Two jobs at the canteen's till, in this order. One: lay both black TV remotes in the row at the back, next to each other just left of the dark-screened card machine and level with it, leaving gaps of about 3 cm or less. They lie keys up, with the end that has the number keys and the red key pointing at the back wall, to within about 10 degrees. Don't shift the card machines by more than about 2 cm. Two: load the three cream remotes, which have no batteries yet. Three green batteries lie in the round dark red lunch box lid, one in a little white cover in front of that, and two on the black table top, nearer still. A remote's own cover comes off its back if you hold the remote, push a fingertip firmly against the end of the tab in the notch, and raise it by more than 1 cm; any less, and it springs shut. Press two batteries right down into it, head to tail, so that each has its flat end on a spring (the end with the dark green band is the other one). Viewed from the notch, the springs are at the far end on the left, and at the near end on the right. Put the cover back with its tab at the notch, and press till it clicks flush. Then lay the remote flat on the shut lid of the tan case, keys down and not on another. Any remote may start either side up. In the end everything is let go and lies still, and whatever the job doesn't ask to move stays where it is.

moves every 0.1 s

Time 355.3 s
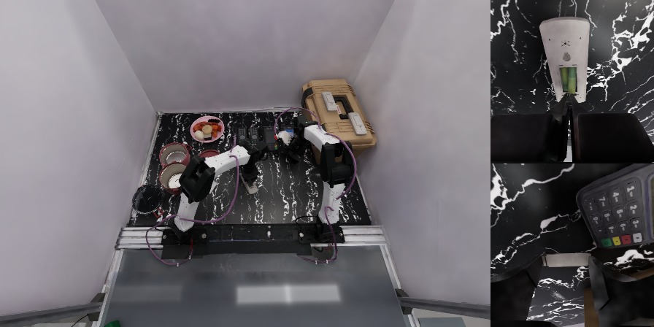C560 R566733395482598510547499588061 L505730357498600508593499538000

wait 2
L502493500499497500500
L504486501500495500500
L505486501500495500500
L505487502500497499500
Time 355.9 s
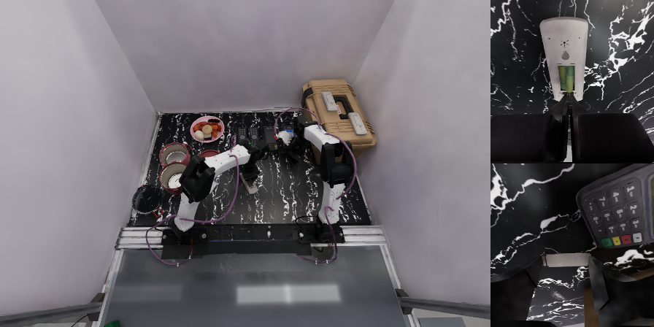C560 R566733395482598510547499588061 L506728357498600509591498541000

L502494500
L501499499
L501500499
L501503499
L501506499
L501507498
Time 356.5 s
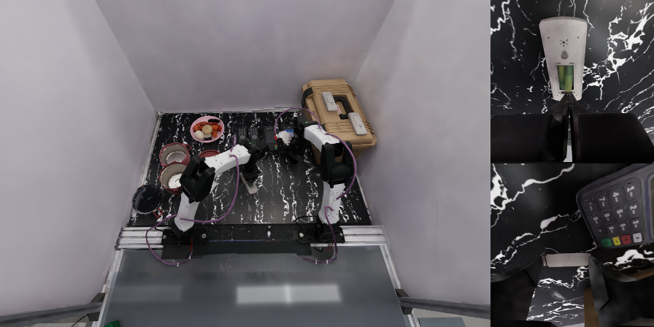C560 R566733395482598510547499588061 L506728358498600509591498542000

L500506498
L501504499
L502501499
hold
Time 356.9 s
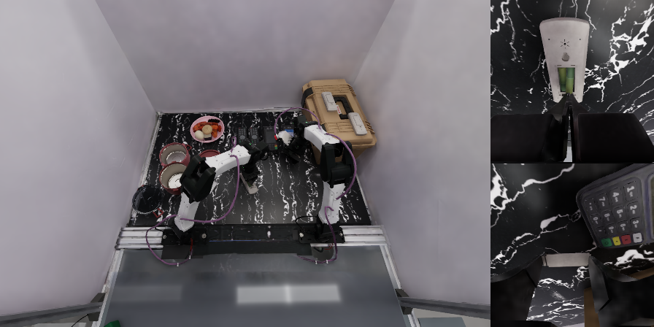C560 R566733395482598510547499588061 L506730357497600508591499542000

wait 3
L501503499
L501506500
L501509500
L500510500
L501507500
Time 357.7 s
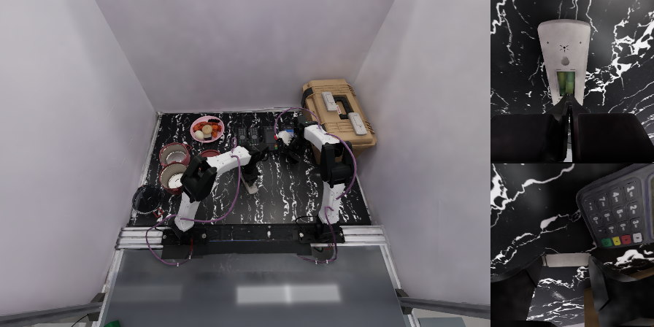C560 R566733395482598510547499588061 L506732357497600508591499542000

L501504500
L501504500
L501504500
L498510501500500501500
L496516501500500503500
L494522502500500505500
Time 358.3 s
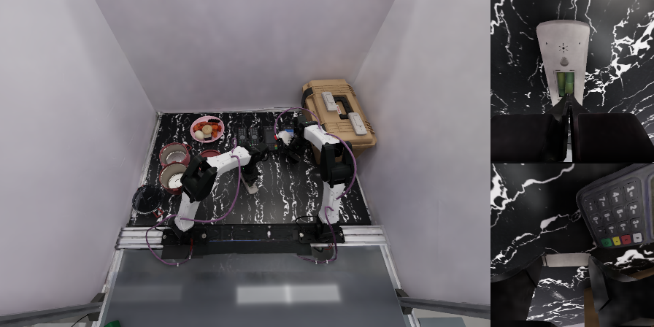C560 R566733395482598510547499588061 L506732357497600508591499542000

L492527502500499506500
L492526502500499506500
L490530502500499508500
L488533503500499509500
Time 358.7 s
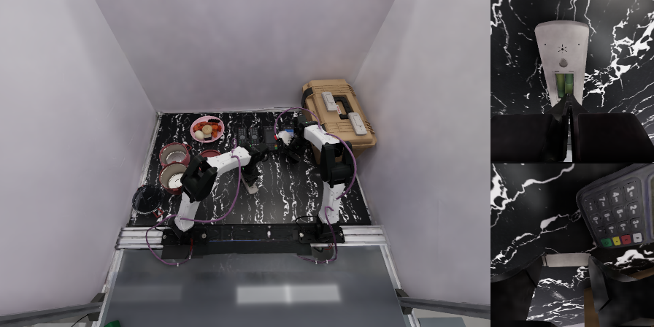C560 R566733395482598510547499588061 L506733357498600509591499542000

L487536503500499510500
L487533502500500509500
L486535502500500510500
L485538502500500511500
L484540503500499512500
L483543503500499512500
L482544503500499512500
L482543503500499512500
L483543504500499512500
L484542504500500512500
L484542504500500512500
L483543503500500512500
L483542503500500512500
L483542503500500512500
L483543503500500512500
L487528502500500510500
L490514502500500507500
L491510502500500506500
L495496501500500504500
L498482500500500501500
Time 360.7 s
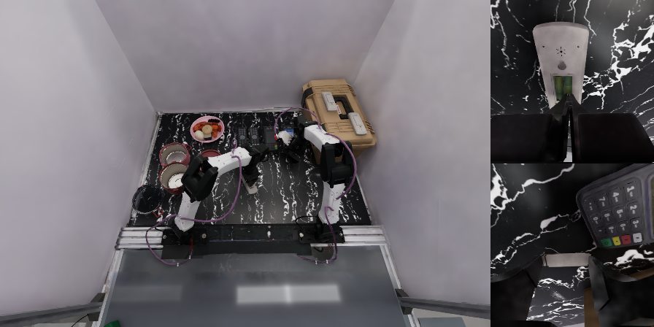C560 R566733395482598510547499588061 L506734357497600509591499542000

L500478500
L500467501
L501458501
R500493500 L499464500
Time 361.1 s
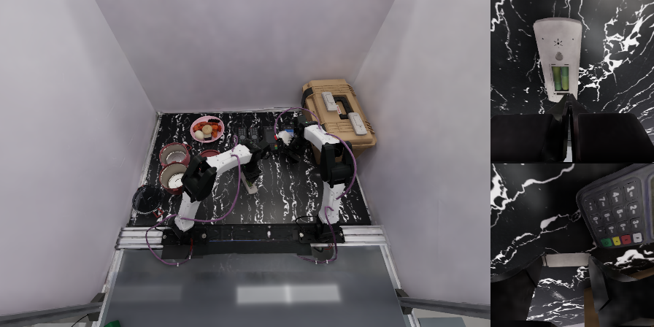C560 R566733395482598510547499588061 L507729358497600509591499542000

R500487500 L497474498
R500483500 L481479494502504501540
R500480501 L468476492505509500540
R500480500 L457470491508513499540
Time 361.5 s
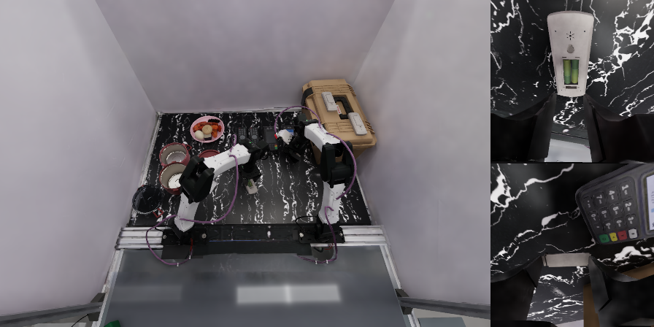C560 R566731395482598510547500588061 L503726355495600507592502539040

R490475493500494500500 L455462496511516497522
R480469486501489500500 L457459504514517495518
R472464481501485500500 L458464506514518496510
R463464477502482500500 L458468504513518498500
